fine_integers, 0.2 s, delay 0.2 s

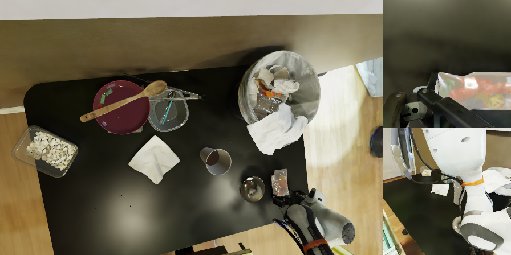R 343 -500 1, 0 0 -100, -10 99 0, 88. Camera 761 100 821, -6 -20 -98, -7 -98 21
34299,-49972,86,-1640,31338,-38,8820

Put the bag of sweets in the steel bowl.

34110,-49894,333,-1676,31373,-45,8638
